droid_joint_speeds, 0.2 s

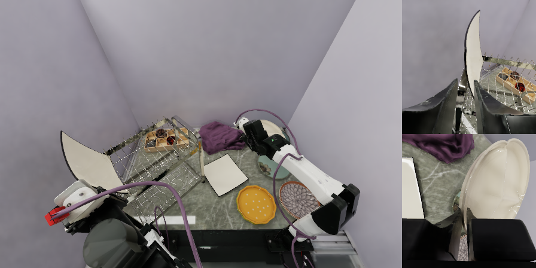R joints 30 91 90 -45 30 -19, 388 -182 275, 78 -11 -62, 33 -77 55, 9. L joints 52 33 104 -68 1 -6, 41 349 508, 62 78 7, 77 -62 11, 28. Camera -101 72 880, 67 2 -74, 0 -100 -3

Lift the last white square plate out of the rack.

[-0.40, 0.56, -0.10, 0.15, 0.16, 0.46, 1.00, -0.01, 0.00, 0.00, 0.00, -0.02, 0.00, 0.69]
